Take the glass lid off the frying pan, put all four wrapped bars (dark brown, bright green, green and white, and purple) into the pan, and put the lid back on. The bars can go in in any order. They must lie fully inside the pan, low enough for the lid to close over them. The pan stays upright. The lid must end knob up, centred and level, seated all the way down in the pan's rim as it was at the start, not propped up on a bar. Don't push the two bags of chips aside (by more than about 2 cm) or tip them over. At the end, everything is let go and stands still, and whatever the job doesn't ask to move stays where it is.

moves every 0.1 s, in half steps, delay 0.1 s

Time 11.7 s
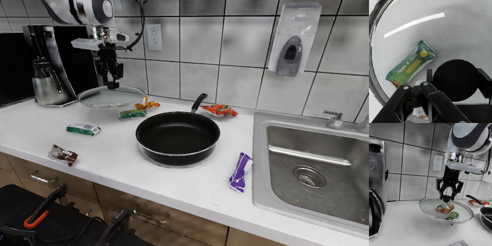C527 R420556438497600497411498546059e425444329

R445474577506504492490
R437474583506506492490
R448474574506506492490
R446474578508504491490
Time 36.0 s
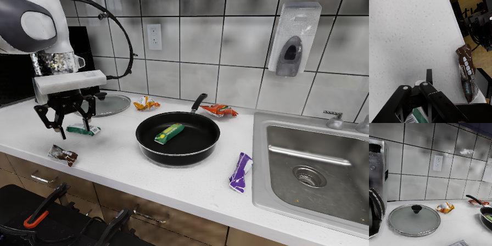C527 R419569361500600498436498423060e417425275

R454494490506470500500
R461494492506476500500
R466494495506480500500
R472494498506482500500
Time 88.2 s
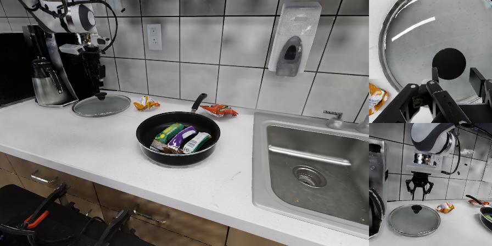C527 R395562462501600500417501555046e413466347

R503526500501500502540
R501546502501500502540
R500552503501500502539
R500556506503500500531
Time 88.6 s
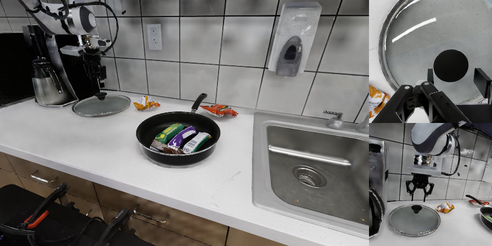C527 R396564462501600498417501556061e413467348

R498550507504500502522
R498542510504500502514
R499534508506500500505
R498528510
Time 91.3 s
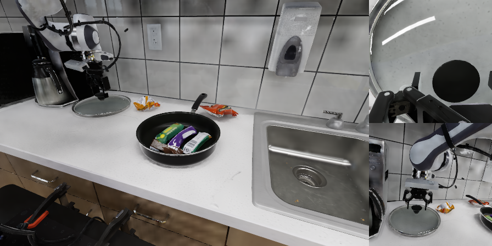C527 R395577463500600500417500556088e413472350

hold
hold
hold
R501502502500500500460
R501502502500500500460
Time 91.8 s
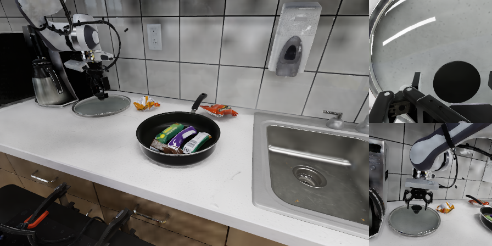C527 R395578463500600500417500556087e413472350

R501500502500500500460
R501500502500500500460
R501502502500500500460
R500502500500500500460
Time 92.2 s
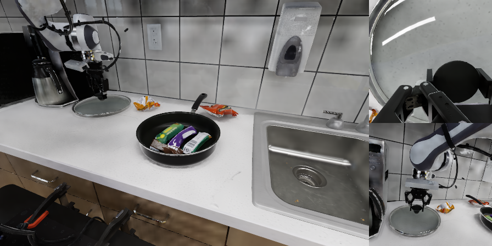C527 R395578463500600500417500556059e413472350

R500502500500500500460
R500502500500500500460
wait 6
R500470500
R500440500
R500400500
R500360500
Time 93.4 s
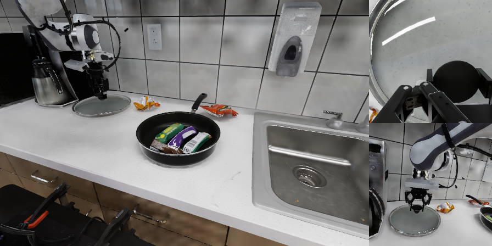C527 R396577463500600500417500556059e413471350

R506352492
R514358485
R535390467
R553422449
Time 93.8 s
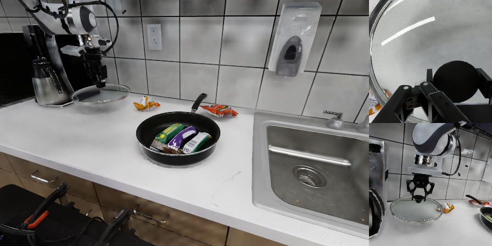C527 R397561463501600501417500556059e414465346

R547448451
R554462443
R554466440500494503490
R560466435501494504490
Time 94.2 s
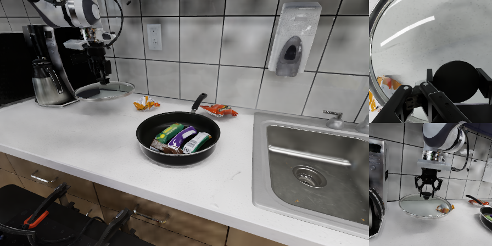C527 R407557455502600499418503557059e417457341

R546464447502494506490
R548462445504494505490
R549460444505496506490
R555462439505496506490
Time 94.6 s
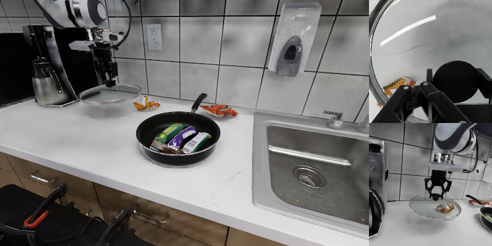C527 R415557448503600498418504557059e420451336

R543462449505496506490
R545462448505494506490
R546462447505494506490
R552462444505496506490
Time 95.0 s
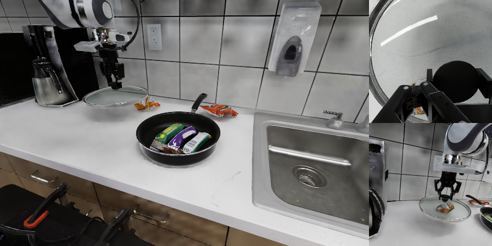C527 R425557440503600498418504557059e423446331

R539462456504496507490
R543462455507496508490
R544462454507496508490
R553462449507496508490
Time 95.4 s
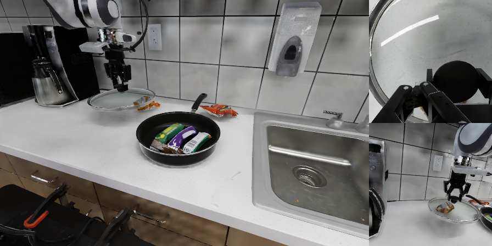C527 R434557432503600497418504557059e425441325

R541462459507496508490
R544460459508496506490
R546460458508494506490
R552462453508494506490
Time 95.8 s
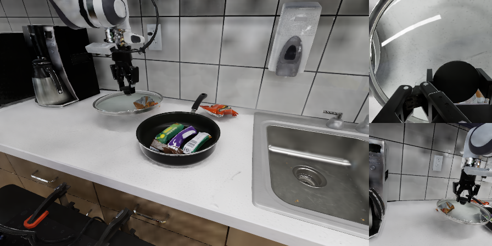C527 R444557423503600497418504557059e427438319

R540462463508496506490
R544462462507496505490
R547462462507496505490
R556462457507494505490
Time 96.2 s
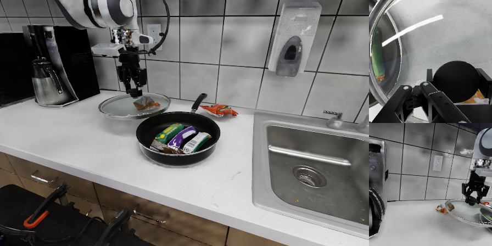C527 R452557416502600496418504557059e429435315

R545462469508496506490
R546462468510496505490
R549462465510496505490
R557462459510494505490
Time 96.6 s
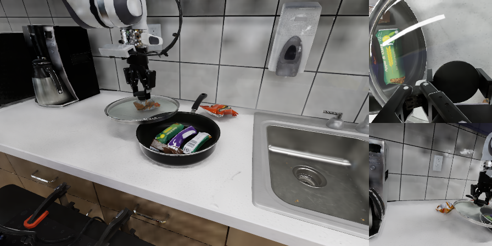C527 R462557407502600496418504557059e430433310

R543462471510496505490
R548462469508496503490
R552462468508496503490
R558464463508494503490
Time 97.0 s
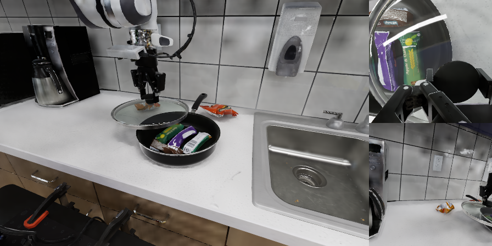C527 R470557400502600496418504557059e432432307

R549464474510494502490
R552464471510496502490
R553464470510496502490
R559464467510496502490
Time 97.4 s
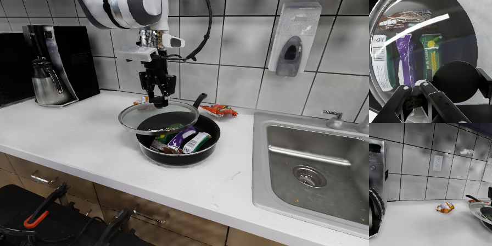C527 R480557392501600496418503557059e433431303

R550464475510496502490
R547464481510496502490
R539464487510494502490
R535464491510494502490
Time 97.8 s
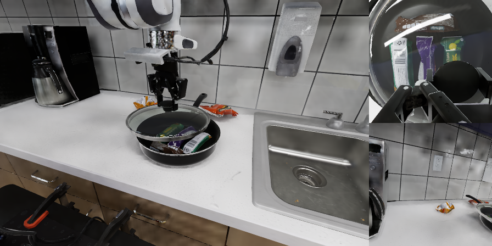C527 R487557385501600496418503557059e434430301

R531466497510496502490
R527464501510496502490
R521464506510496502490
R518464508510496502490
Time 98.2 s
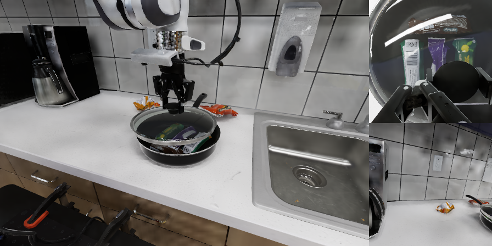C527 R491558381501600496418503557059e435430300

R518464508511496501490
R518464508511496501490
R518464508510496499490
R515464511508496501490
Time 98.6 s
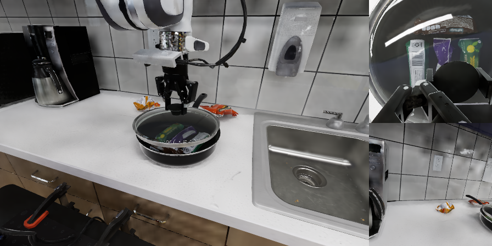C527 R493558379500600496418503557059e435430299

R512464516508496501490
R509464519508494501490
R507464520508494501490
R507464520508496501490
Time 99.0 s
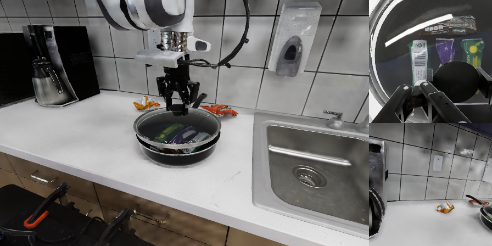C527 R494558379500600496418503557059e435429298

R507464520508496501490
R507466518508496501490
R506474516506498500490
R504484510
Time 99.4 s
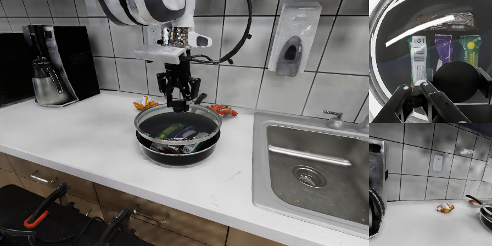C527 R495554380501600499417501556059e434429297

R499496508
R498504504
R496506501
R500506500
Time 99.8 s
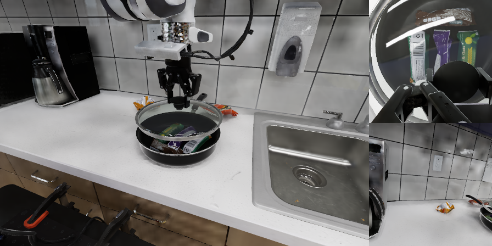C527 R495552381501600501417500555059e434429296

R502506499
R503506500
R501504502
hold
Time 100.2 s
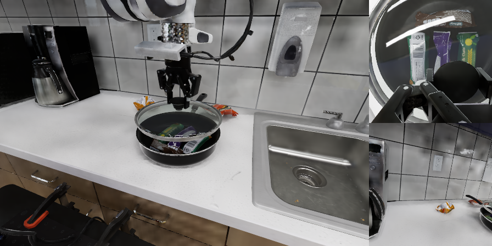C527 R495553381500600500417500555059e434429296

hold
hold
hold
hold
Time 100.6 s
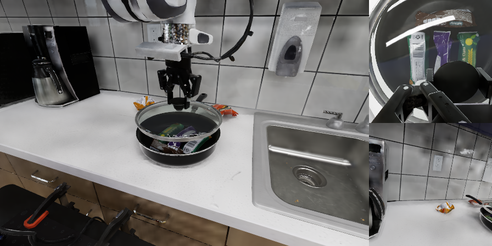C527 R495553381500600500417500555059e435429297

hold
R499514498
R497526497
R497534497
R499530498
R500528500
R503526503
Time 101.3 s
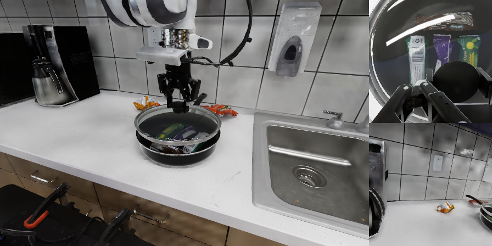C527 R495557381499600498417500556059e435430299

R503524503506500498490
R501524502506498498490
R501522502506498498490
R502522499506498498490
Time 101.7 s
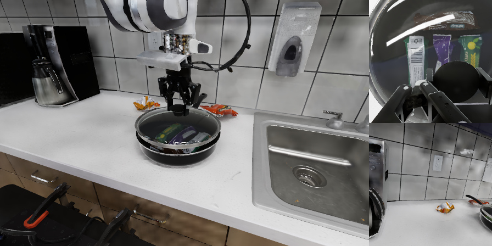C527 R495560381499600498417500556059e436430301

R500518497505498496490
R500516497505498496490
R500512497505498496490
R500508497505498496490
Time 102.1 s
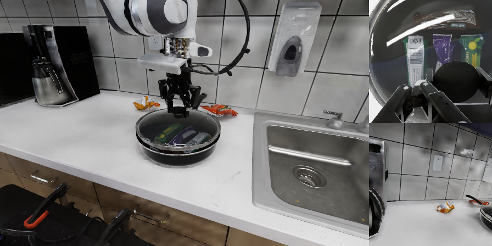C527 R495561381499600498417500556059e437431302

R500506494505498496490
R500506494505498496490
R499506493
R498502494
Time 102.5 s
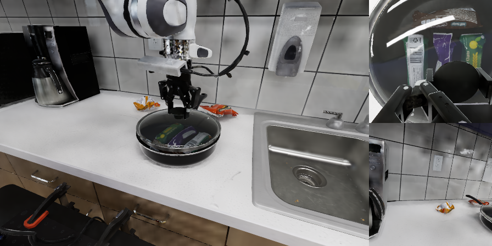C527 R495562382500600499417500556059e437431302

R498500494
R498498494
R498498494
R499498496
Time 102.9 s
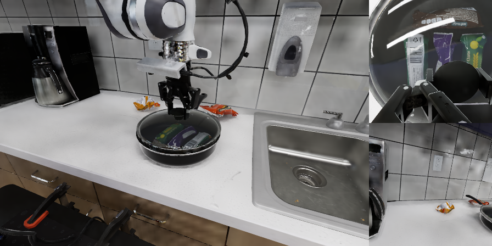C527 R495562381500600500417500556059e437431302

R499496496
R500494497
R500494500
R500496500
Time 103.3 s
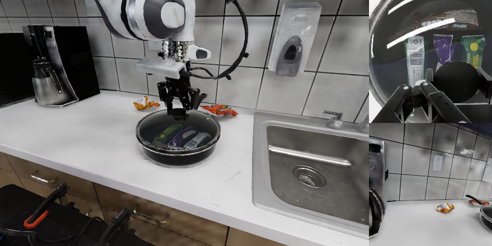C527 R495562381500600500417500556059e437431301

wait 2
R503500500
R503504500
R503508500
R503510500
R503510500
R503510500
R503510500
R503510500
R503510500
R502510499
R502508499
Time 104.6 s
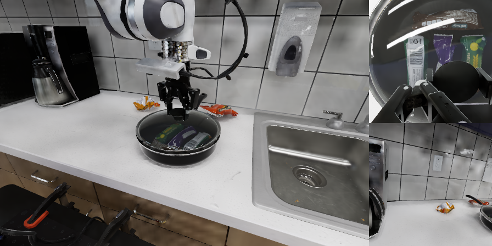C527 R495563381500600501417500556059e436431301

R500508500
R500508500
R500508500
R500508500
R500508500
R500506500
R500506500
R500506500
R500506500
R500506500
R500506500
R500506500498500501529
R500506500498500501529
R500506500498500501529
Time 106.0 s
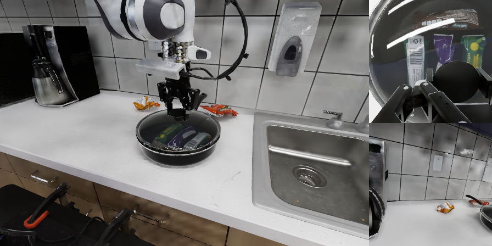C527 R494563381500600500417500556065e437431302

R501502502500500500522
R504494505502500499514
R504488505503500500505
R504488505
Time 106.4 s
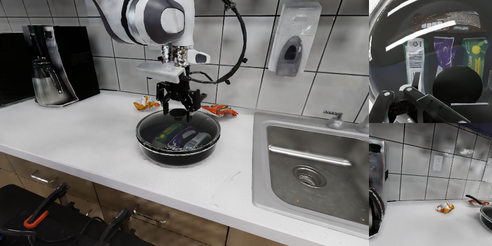C527 R494565381500600500417500555087e437431303

R501490502
R499492498
R496494498
R495496497
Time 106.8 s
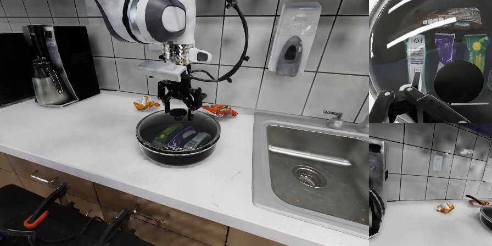C527 R495564381501600500417500555087e437431303

R495496497
R495496497
R495466497
R493434495
R495396497
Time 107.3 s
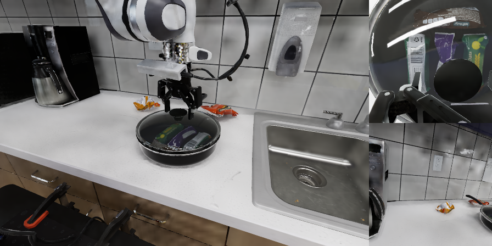C527 R495562381500600500417500555087e436431301

R497370497
R499398496
R502440493
R503480492
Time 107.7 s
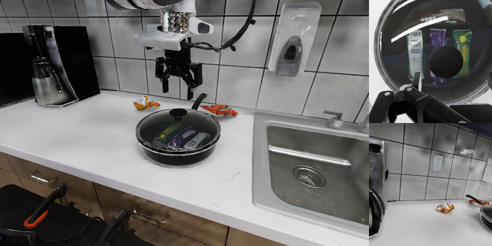C527 R494544382499600503417497555087e433428293

R505504493495500497500
R505512493495500497500
R505512493495500497500
R505510496495502497500
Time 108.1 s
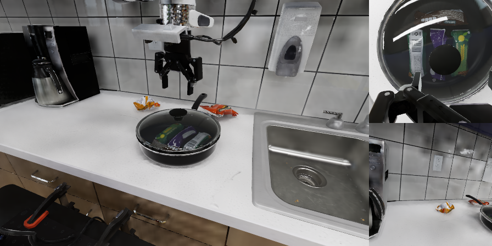C527 R494544381499600502416498554087e432427291

R503508497
R501506502
R500502503
R498498504
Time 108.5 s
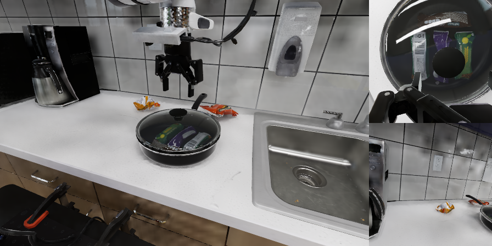C527 R495545380500600500417500555087e432428292

R500498506
R500496506
R501496504
R501496504
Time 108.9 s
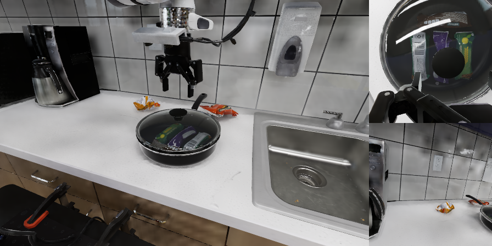C527 R495545380500600500417500556087e432428292

hold
hold
hold
hold
hold
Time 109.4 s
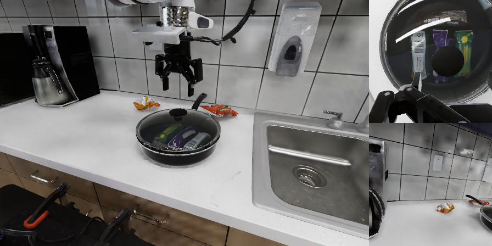C527 R495545381501600500417500555087e432428292

hold
hold
hold
hold
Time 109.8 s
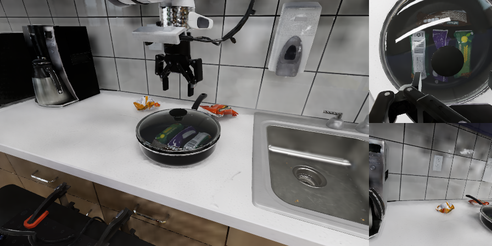C527 R495545381501600500417500555087e432428292

hold
hold
hold
hold
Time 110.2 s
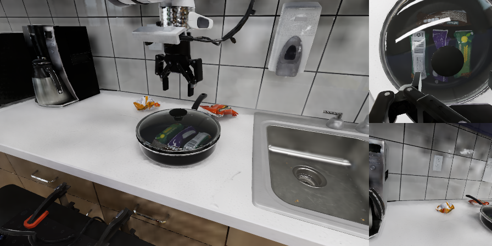C527 R495545381501600500417500555087e432428292

hold
hold
hold
hold
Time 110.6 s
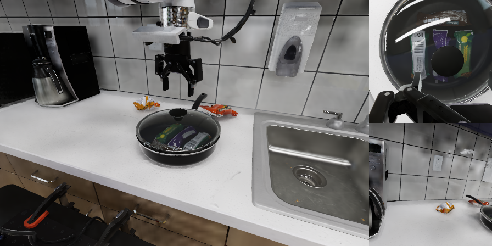C527 R495545381501600500417500555087e432428292

done
